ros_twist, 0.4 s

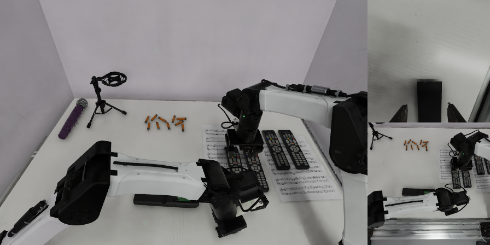R 336 -184 93, 4 -1 -100, -4 100 -1, 62. L 131 -133 37, 11 -30 -95, -96 -29 -2, 46. Camera -176 7 670, 76 0 -65, 1 -100 2

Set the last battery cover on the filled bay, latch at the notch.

right_twist: {linear: {x: 0.000, y: 0.000, z: 0.000}, angular: {x: 0.00, y: 0.00, z: 0.00}}
right_gripper: {position: 0.062}
left_twist: {linear: {x: -0.002, y: 0.004, z: -0.029}, angular: {x: 0.05, y: 0.01, z: 0.00}}
left_gripper: {position: 0.046}
